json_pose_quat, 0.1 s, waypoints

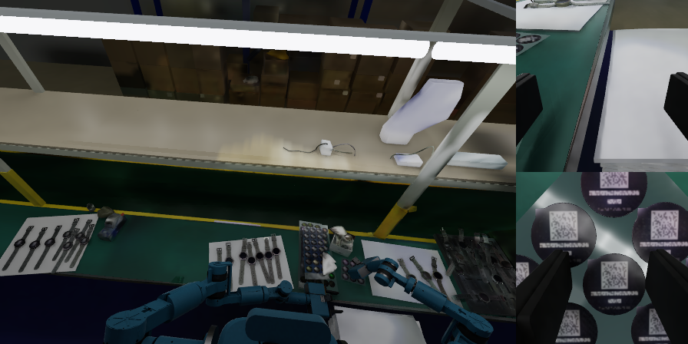R 508 -420 17, 30 19 -94, 57 -82 1, 41. L 336 -316 27, 10 -96 -28, -99 -10 0, 72. Camera -73 59 1272, 70 5 -71, 9 -100 3
{"right": {"position": [0.508, -0.420, 0.017], "rotation": [0.049, -0.939, -0.294, -0.173], "gripper": 0.041}, "left": {"position": [0.336, -0.316, 0.027], "rotation": [0.402, 0.593, -0.537, 0.446], "gripper": 0.072}}

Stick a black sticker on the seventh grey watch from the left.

{"right": {"position": [0.507, -0.421, 0.016], "rotation": [0.048, -0.940, -0.292, -0.171], "gripper": 0.023}, "left": {"position": [0.336, -0.316, 0.028], "rotation": [0.403, 0.592, -0.538, 0.445]}}
